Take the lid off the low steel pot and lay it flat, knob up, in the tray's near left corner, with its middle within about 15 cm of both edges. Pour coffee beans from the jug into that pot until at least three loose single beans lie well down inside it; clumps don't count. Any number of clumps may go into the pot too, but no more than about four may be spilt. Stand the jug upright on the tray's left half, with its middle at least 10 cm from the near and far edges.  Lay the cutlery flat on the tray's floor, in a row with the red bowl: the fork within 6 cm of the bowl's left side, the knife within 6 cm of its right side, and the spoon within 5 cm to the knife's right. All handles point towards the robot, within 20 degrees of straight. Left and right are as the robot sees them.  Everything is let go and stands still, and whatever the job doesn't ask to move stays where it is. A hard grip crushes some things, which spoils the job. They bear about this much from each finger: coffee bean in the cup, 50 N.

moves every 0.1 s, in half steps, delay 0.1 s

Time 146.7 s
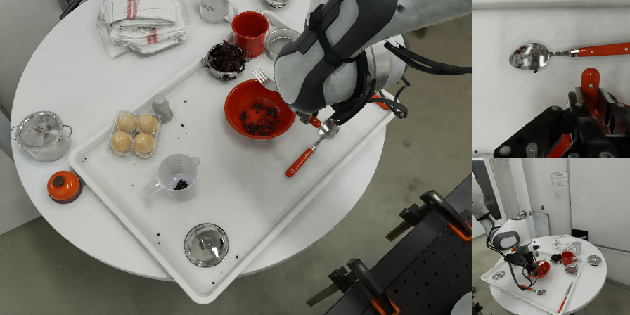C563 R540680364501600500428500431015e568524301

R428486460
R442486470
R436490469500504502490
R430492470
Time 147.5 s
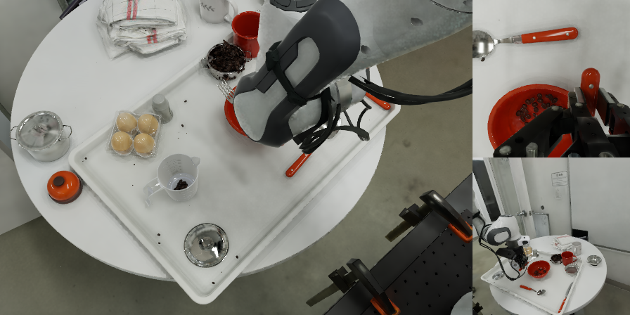C563 R520679353500600500426500433015e561524295

R427554478
R434570483498504500490
R452560494
R459564499
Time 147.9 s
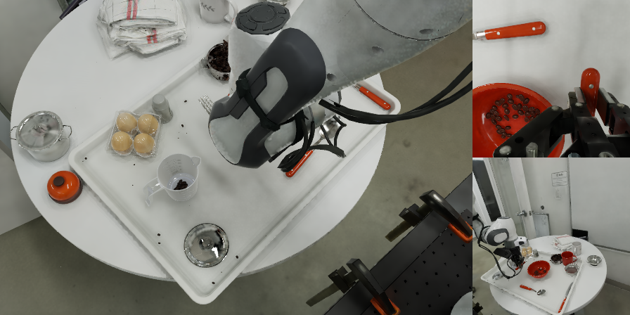C563 R511684347501600499425500434015e556528295

R464566502
R468552506
R473552507
R475550508
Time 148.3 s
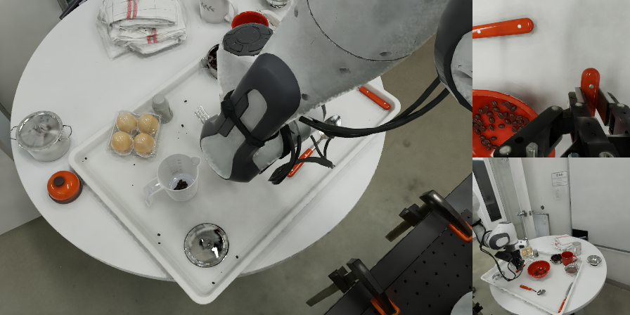C563 R508692346502600499425501433015e551534297

R477538508503504504490
R479538508501504504490
R481536507501504506490
R481530505501504506490
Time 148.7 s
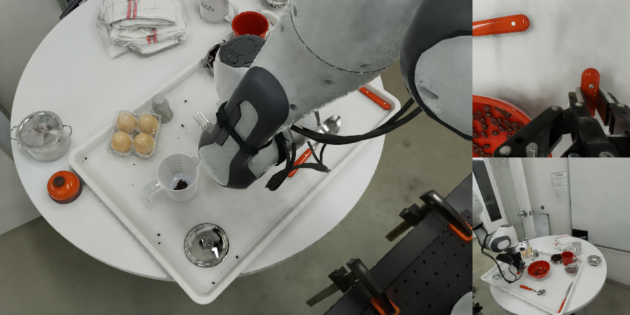C563 R508697346503600499425502433015e548538298

R483530505501504506490
R483528505501504506490
R483526507501504506490
R483526507499506506490
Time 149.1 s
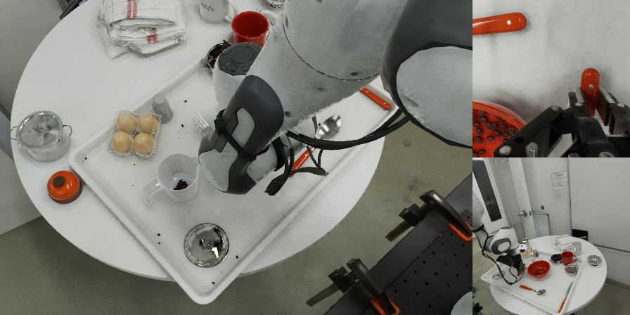C563 R507700346503600500426502433015e547541299

R483526507499506506490
R483524507499506506490
R485522507499504506490
R485516507499504506490
